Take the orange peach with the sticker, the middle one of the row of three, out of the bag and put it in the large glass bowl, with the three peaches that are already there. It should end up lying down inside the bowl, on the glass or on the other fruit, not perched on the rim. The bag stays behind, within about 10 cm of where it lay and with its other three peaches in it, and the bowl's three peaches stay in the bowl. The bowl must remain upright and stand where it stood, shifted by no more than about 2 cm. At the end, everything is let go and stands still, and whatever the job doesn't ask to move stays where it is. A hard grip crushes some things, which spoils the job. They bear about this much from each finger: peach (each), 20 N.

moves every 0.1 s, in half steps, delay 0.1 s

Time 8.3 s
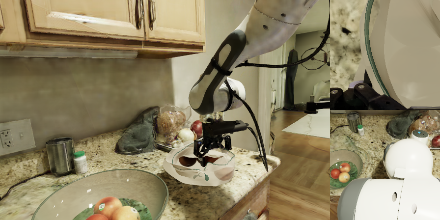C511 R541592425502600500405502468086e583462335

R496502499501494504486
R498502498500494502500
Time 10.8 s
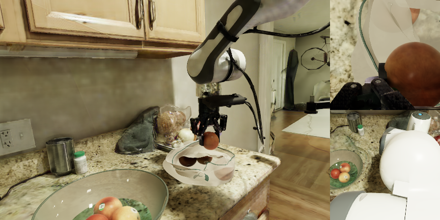C511 R538568421500600500406500466062e590452326

R498496502
R499500504
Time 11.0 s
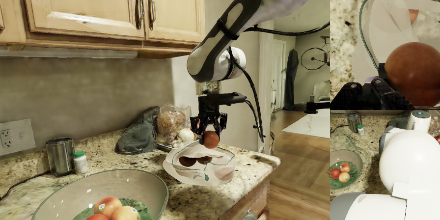C511 R537567421500600500406500466062e590452325

R499502504
R498502502
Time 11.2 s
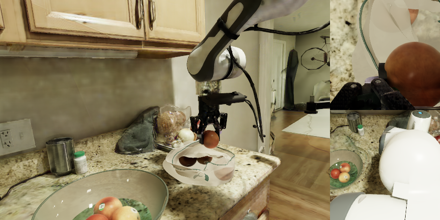C511 R538567421500600500406500466062e590452325

R497504503
R498504502
R498504502
R498504502
R498504502
R498504502
R481486488500508500500
R465470471500516500500
R447456454500524500500
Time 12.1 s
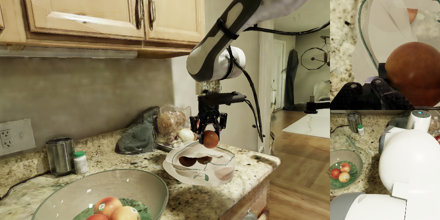C511 R537566420500600500405500468062e590452325

R438448440500528500500
R438444434500530500500
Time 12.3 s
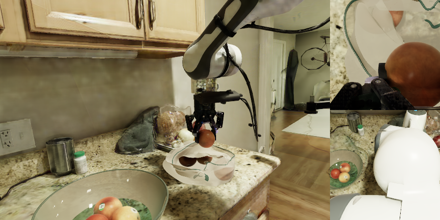C511 R532564418500600500404500473062e590452324

R458456448500524500500
R460462447500524500500
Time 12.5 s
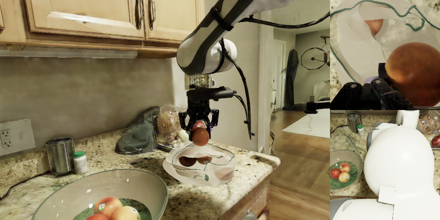C511 R526561413501600500402501480062e589451321

R457466444500526502500
R449466435500528502500
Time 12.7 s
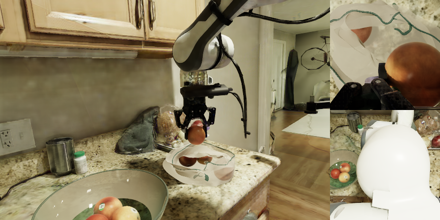C511 R523558410501600500401501486062e589450320

R459472445500522500500
R457474442500522500500
